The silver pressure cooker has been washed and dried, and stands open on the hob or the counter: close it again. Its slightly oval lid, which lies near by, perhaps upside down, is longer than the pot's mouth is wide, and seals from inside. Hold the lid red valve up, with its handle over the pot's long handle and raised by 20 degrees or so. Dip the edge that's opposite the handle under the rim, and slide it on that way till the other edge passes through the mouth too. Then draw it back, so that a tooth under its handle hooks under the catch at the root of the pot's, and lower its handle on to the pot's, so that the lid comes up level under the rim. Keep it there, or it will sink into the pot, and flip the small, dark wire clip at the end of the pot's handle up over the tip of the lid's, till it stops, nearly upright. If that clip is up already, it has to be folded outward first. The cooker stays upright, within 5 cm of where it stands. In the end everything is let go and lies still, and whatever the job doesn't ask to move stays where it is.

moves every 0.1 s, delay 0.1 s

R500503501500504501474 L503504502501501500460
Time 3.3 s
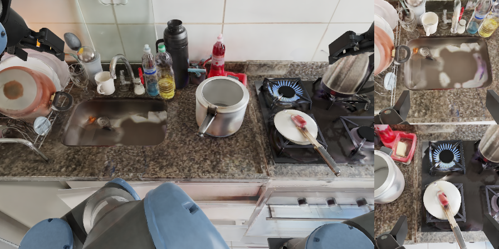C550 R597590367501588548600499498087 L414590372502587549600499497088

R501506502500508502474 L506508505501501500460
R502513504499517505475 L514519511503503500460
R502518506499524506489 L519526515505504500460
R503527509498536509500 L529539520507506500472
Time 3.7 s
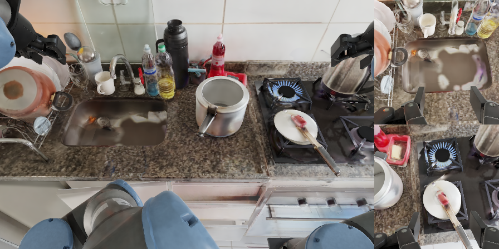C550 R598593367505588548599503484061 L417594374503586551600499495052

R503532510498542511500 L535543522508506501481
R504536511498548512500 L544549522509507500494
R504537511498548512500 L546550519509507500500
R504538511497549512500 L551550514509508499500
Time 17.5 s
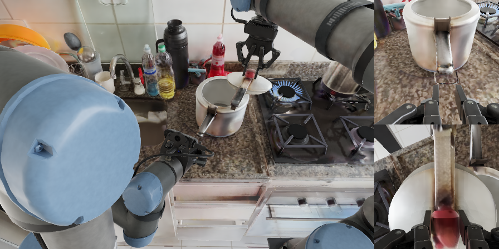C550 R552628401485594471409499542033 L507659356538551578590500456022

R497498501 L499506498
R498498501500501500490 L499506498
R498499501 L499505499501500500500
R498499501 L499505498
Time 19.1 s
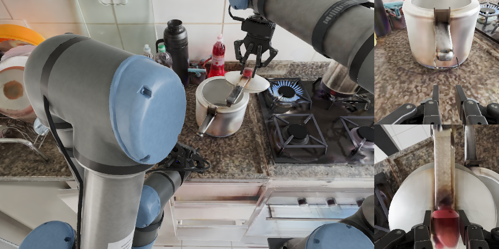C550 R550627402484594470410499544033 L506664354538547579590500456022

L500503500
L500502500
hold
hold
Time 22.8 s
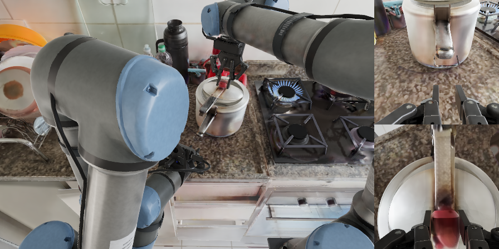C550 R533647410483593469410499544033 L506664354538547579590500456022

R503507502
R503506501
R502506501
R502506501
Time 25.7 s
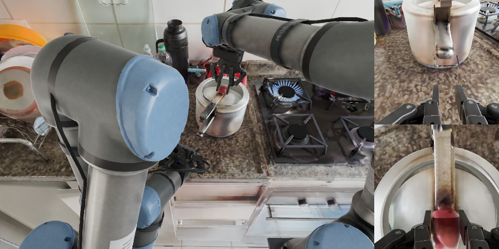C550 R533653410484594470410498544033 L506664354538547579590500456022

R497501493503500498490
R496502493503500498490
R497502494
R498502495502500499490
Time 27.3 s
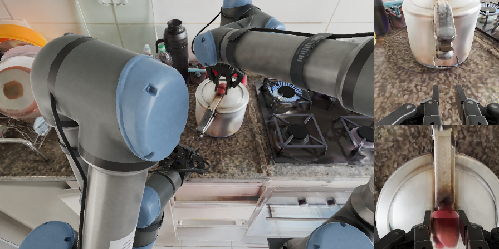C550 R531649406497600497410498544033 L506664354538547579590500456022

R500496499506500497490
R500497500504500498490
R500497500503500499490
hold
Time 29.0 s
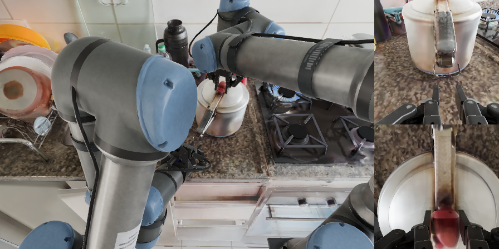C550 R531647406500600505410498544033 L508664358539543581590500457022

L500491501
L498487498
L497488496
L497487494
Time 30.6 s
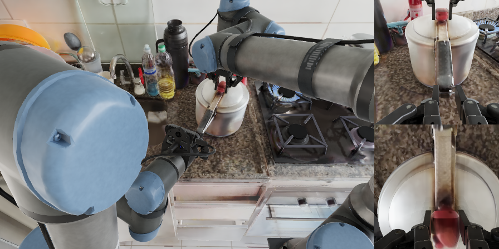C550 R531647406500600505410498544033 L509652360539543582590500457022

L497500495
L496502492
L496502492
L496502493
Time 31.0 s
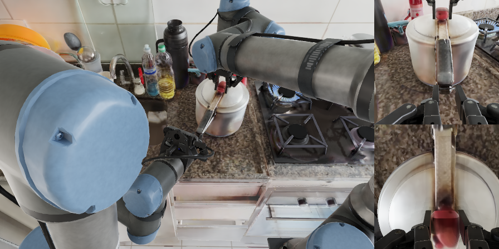C550 R531647406500600505410498544033 L508653358539543582590500457022

L496502494
L497502494
L498502495
L498501495
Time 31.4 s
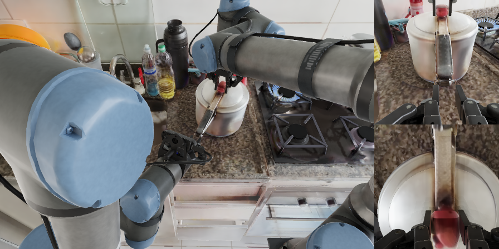C550 R531647406500600505410498544033 L507653356539543582590500457022

L497501496
L497501496
L498501497
L499501497
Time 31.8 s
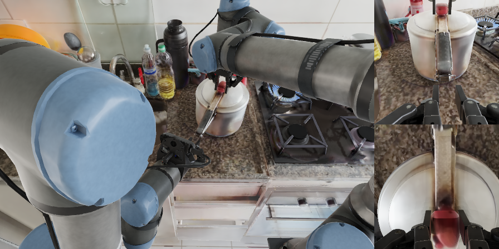C550 R531647406500600505410498544033 L506654354539543582590500457022

L499501498
L498501497
L498500498
L498500498
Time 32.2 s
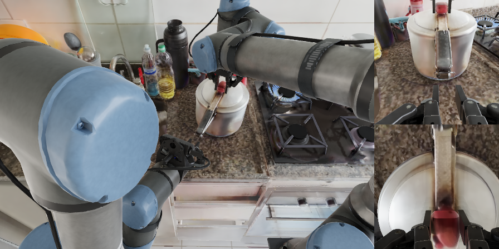C550 R531647406500600505410498544033 L506654353539543582590500457022

L499500498
L499500498
L499501498
L498501498
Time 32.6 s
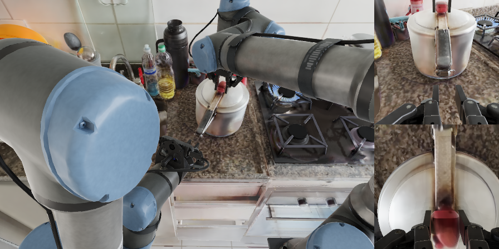C550 R531647406500600505410498544033 L505654352539543582590500457022

L498501497
L498500498
L499500498
hold
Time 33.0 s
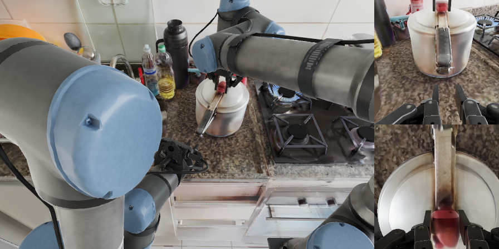C550 R531647406500600505410498544033 L505655352539543582590500457022

hold
hold
hold
R500500500500500500524
R500500500500500500524
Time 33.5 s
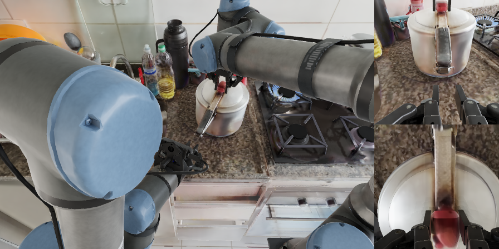C550 R531647406500600505410498544033 L505655351539543582590500457021

R500500500500500500524
R500501499500500499519
R500501499500500499508
hold
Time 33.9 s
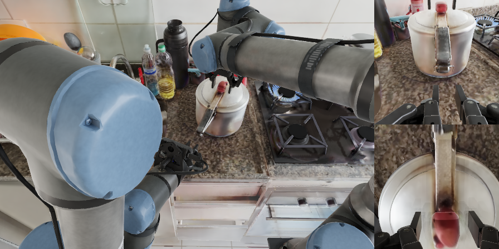C550 R531647406500600505410498544057 L505655351539543582590500457021

hold
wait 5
R500494500 L500498500
R500488500 L499495499498500500500
R500488501 L499495499
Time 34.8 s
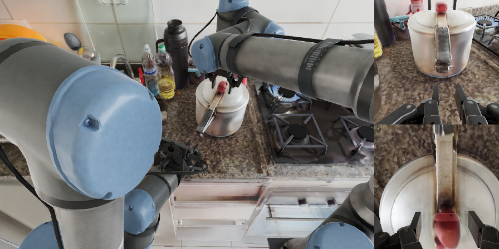C550 R531646406501600505410498544058 L505655351539543582590500457021

R500488501 L500493499498500501500
R500486501 L500494499
R499482501 L500491499498500501500
R499482501 L499492499497501501500
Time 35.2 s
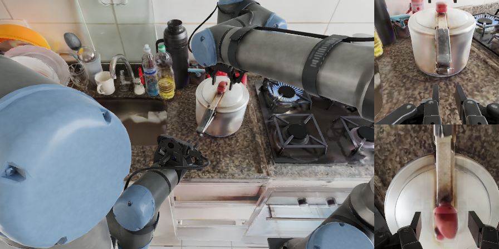C550 R531642406501600505410499544058 L504652351538546581590500457021

R499483501 L500492499497501501500
R500485501 L500493500
R500487501 L500494499499500501500
R500487501 L500494499
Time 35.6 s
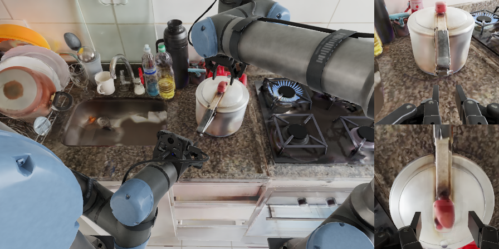C550 R531637406501600505410499544058 L504650350538549579590500456021

R499487501 L500493499498500501500
R499488501 L500494500
R499490501 L500494500
R500490501 L500496500499500500500
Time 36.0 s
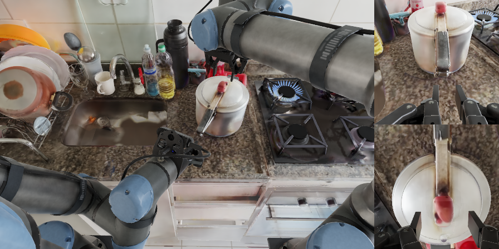C550 R531633406501600505410499544058 L504648350537551578590500457021

R500491501 L500496500
R500492500 L500495500499500501500
R499493500 L500496500
R499493501 L501496500
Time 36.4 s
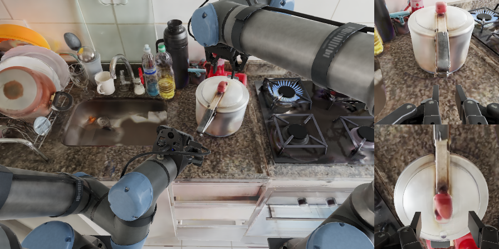C550 R531630406501600505410499544058 L504647350537552577590500457021

R499493501 L501497500499500500500
R499494501 L501497500
R499496500 L500497500
R499496501 L500498500
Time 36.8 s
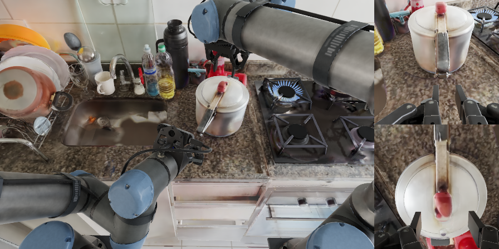C550 R531628406501600505410498544058 L504646350537553577590500457021

R499496500 L500498500
R499495501 L500498500
R499496501 L500498500499500500500
R499496501 L500498500
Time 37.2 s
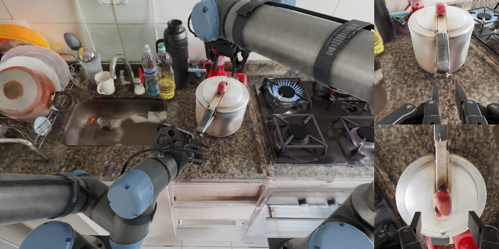C550 R531627406501600505410498544058 L504646349537553576590500457021

R500496500 L500497500
R500496500
R499495501 L500498500
R499496501
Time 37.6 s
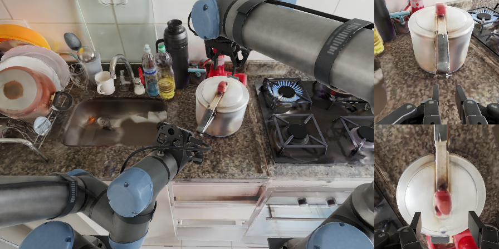C550 R531627406501600505410498544058 L504645349537553576590500457021

R499495501 L500498500499500501500
R499497500
R499496501 L500498500
R499497501
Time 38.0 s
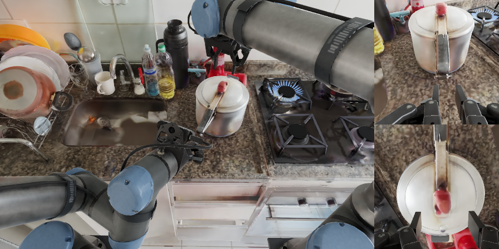C550 R531626406501600505410498544058 L504645350536554576590500457021

R499497501
hold
hold
hold
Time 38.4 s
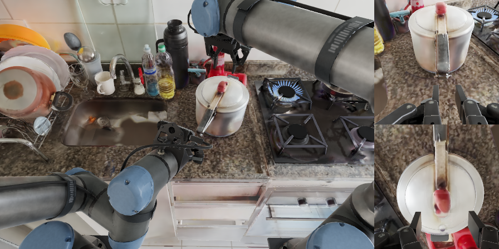C550 R531625406501600505410498544058 L504645349536554576590500457021

hold
hold
hold
hold
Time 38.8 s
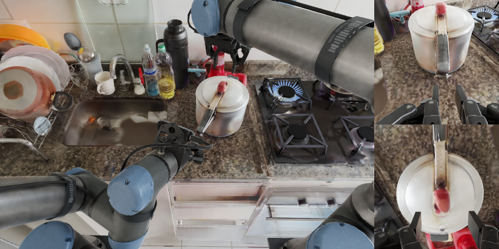C550 R531625406500600505410498544058 L504645349536554576590500457021

hold
hold
hold
hold
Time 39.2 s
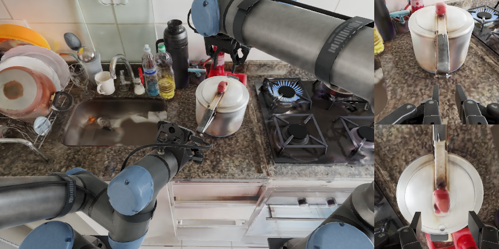C550 R531625406500600505410498544058 L504645349536554576590500457021

hold
hold
hold
hold
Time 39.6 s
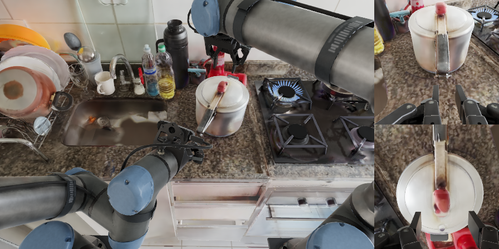C550 R531625406500600505410498544058 L504645349536554576590500457021

done
